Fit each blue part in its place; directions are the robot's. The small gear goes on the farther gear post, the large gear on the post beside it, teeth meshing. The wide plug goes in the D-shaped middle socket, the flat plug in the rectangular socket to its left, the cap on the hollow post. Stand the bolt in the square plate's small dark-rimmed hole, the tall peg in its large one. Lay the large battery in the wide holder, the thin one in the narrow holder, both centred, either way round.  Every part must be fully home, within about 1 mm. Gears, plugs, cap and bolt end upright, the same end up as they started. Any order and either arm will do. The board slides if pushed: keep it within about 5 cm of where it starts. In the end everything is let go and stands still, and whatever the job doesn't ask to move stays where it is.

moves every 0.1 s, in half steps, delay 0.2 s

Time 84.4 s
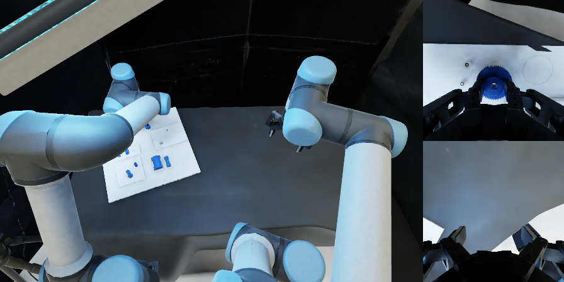C558 R556674360499600501579501439085 L414735429498600505593500537031

L459516473
L477512487
L489504495
L494502497
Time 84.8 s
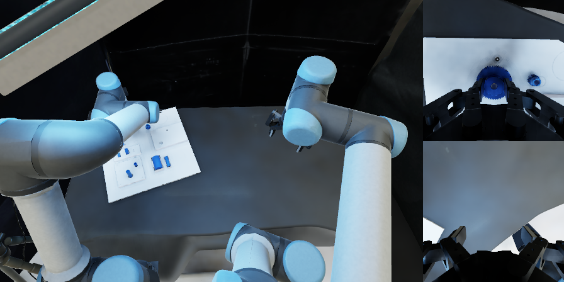C558 R556674360499600501579501439085 L404736422496600507593501537031

hold
hold
hold
hold
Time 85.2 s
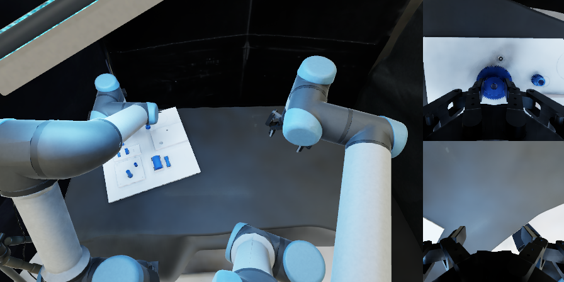C558 R556674360499600501579501439085 L403737422496600508593501537031

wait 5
L502502502500502500490
hold
L500504502
L500504502
L500506504
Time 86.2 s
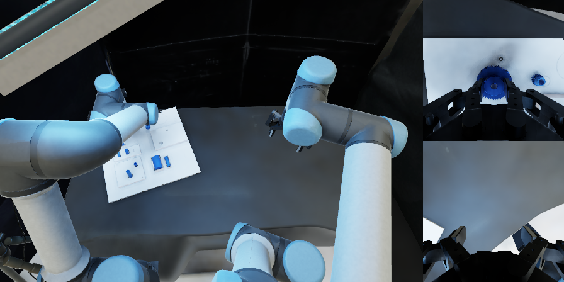C558 R556674360499600501579501439085 L403737422496600508593501536031

L500506504
L500506504
L500508504
L500508504
L500508504496500498490
L500508502
L500508502490500497490
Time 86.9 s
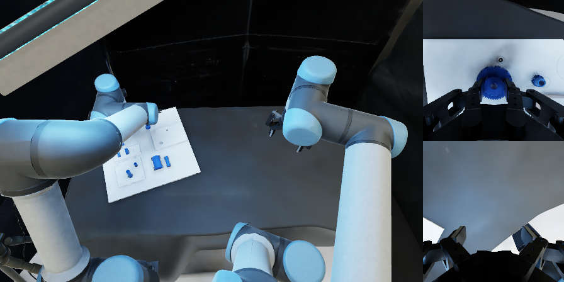C558 R556674360499600501579501439085 L403737422496600508593501536031

L500508500489500495490
L500510500487500494490
L500510500489500495490
L500510500490500497490
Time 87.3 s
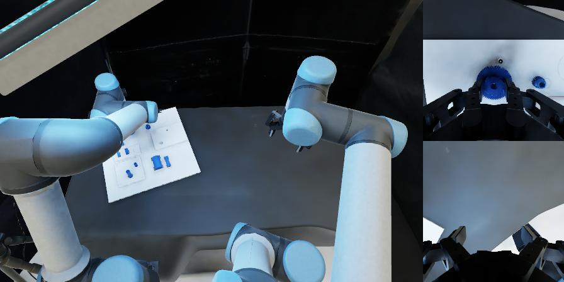C558 R556674360499600501579501439085 L403738423497600506593500536031

L500510500492500497490
L500508498
L500508498
L500508498
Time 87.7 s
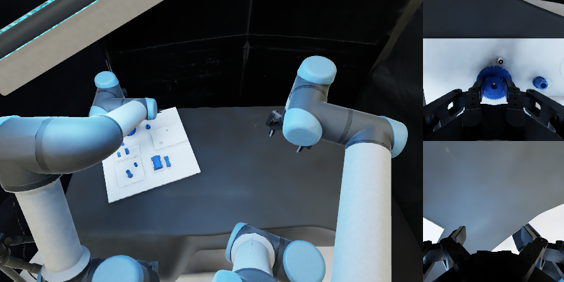C558 R556674360499600501579501439085 L403740423499600501593500536031

L500508498
L502506498
L502506498
L502506498
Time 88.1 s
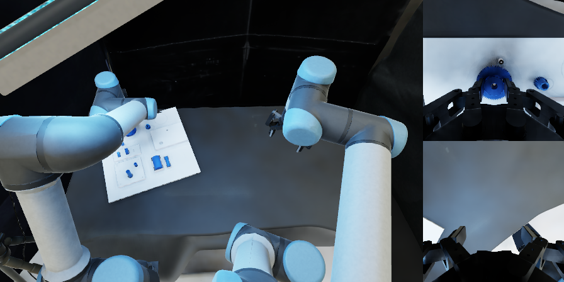C558 R556674360499600501579501439085 L403740423500600500593500536031

L502508498
L502508498
L502508498
L502508498
L500508498
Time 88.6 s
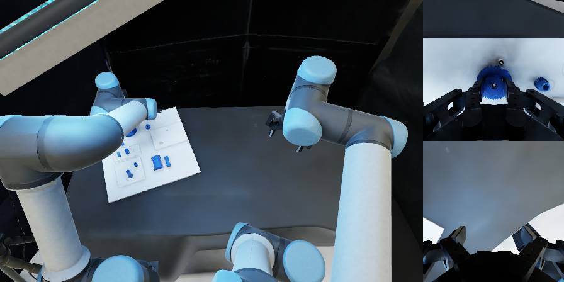C558 R556674360499600501579501439085 L403741423500600500593500536031

L500506498
L500506498
L500504498
hold
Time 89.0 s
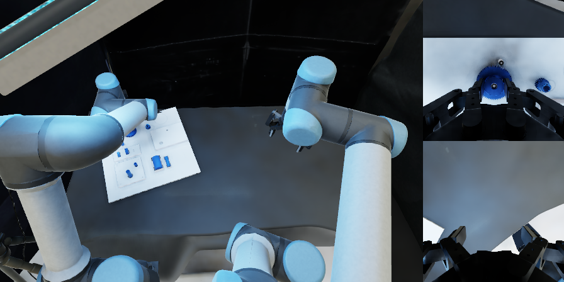C558 R556674360499600501579501439085 L403742423500600500593500536031

hold
L502502498
L502502496
L502502496
L502502496
L502500496500500500514
L502500498500500500513
L502498498500500500513
L502498498500500500513
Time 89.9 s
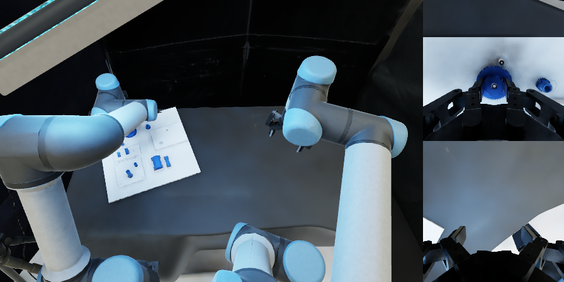C558 R556674360499600501579501439085 L403743423500600500593500536031

L502484498500500500512
L502468500
L517456506
L533448514
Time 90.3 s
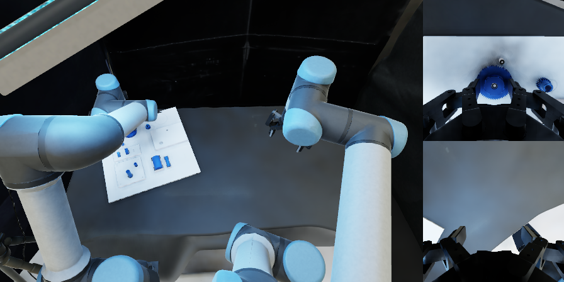C558 R556674360499600501579501439085 L403743422500600500593500536044

L569456528500500500492
L600466541500502500492
L612478544500502500489
L616488547
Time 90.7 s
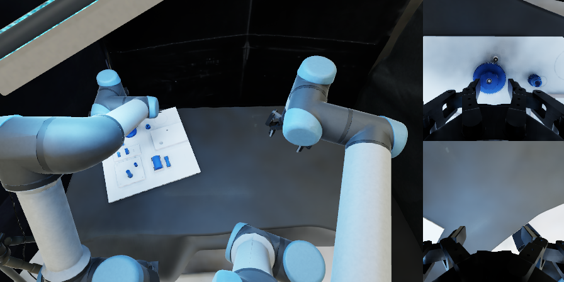C558 R556674360499600501579501439085 L406738424500600500593500536044

L591504536500500500494
L564516525
L539516514
L521514508
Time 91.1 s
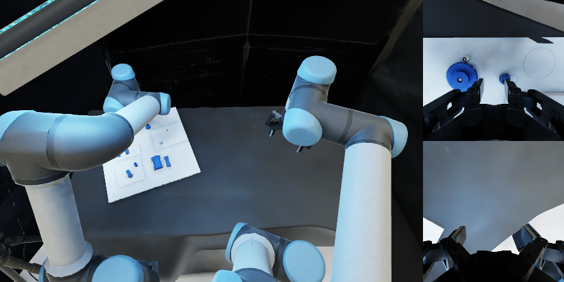C558 R556674360499600501579501439085 L419736429500600500593500536033

L511508505
L508504505
L504502504
hold
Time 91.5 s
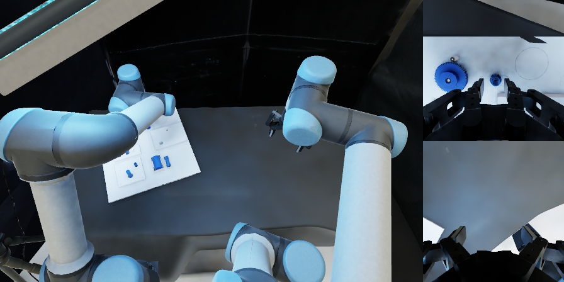C558 R556674360499600501579501439085 L422738430500600500593500536033

hold
hold
hold
hold
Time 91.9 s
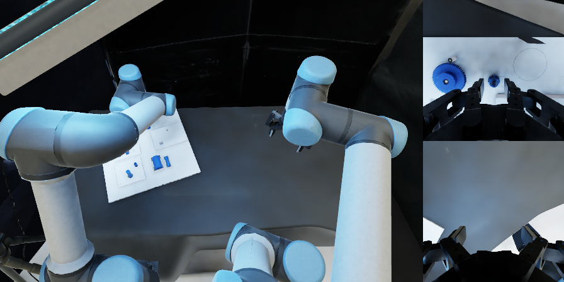C558 R556674360499600501579501439085 L423738430500600500593500536033

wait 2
L498508496
L499516494
L499522494
L499528494
L501522494
L500518496
L500512496
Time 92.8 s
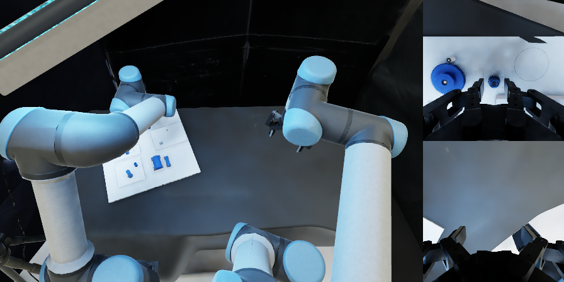C558 R556674360499600501579501439085 L423740430500600500593500536033

L500508498
L500506498
L500504498
L500504498
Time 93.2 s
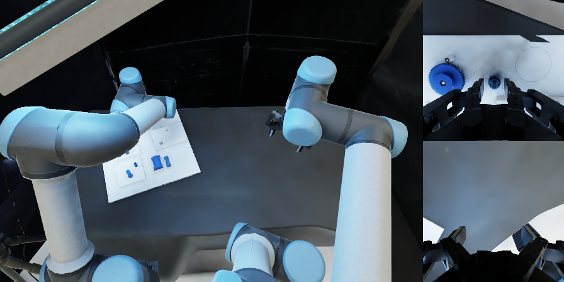C558 R556674360499600501579501439085 L423741430500600500593500536033

hold
hold
hold
hold
hold
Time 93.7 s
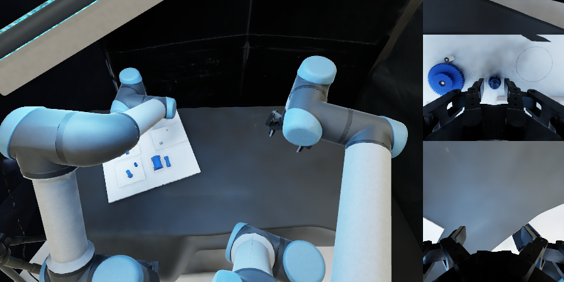C558 R556674360499600501579501439085 L423742429500600500593500536033

L500498500500500500467
L500498500500500500467
L500498500500500500467
hold
L500500500500500500478
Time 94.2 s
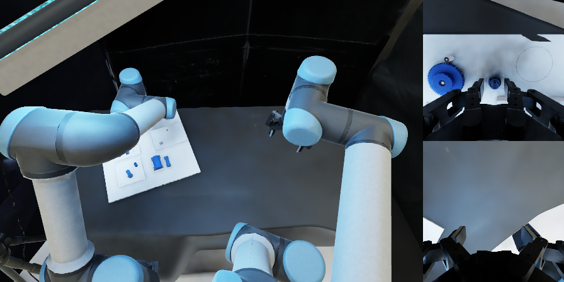C558 R556674360499600501579501439085 L423742429500600500593500536028

L500500500500500500486
L500482500500500500486
L500466500500500500486
L488450503502500500490
L475436505
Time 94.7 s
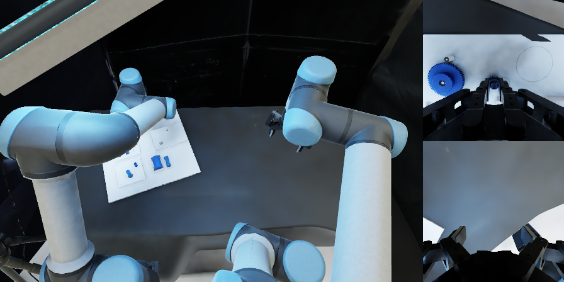C558 R556674360499600501579501439085 L423742429500600500593500536014

L437444509510502503490
L398458513513502506490
L380474513515502506490
L372486514515502506490
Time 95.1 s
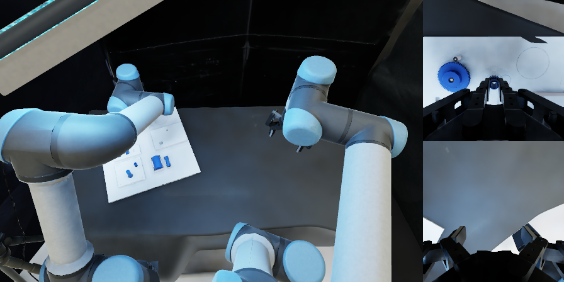C558 R556674360499600501579501439085 L420736429499600501593500535014

L398502509513500506490
L427514506510500503490
L453516503506500503490
L474514501
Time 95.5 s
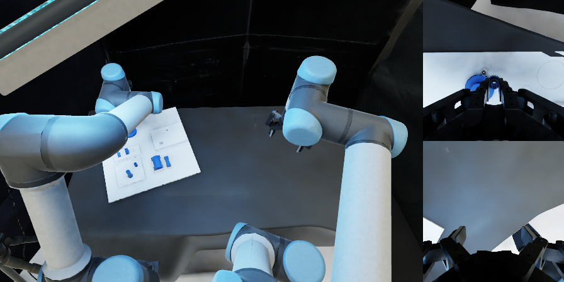C558 R556674360499600501579501439085 L407734431497600507594500535014

L484510500
L490506501
L492504499
L494504499
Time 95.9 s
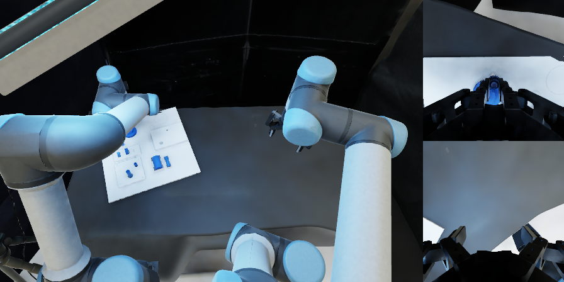C558 R556674360499600501579501439085 L403736431497600508594500535014

L496502500
hold
hold
hold
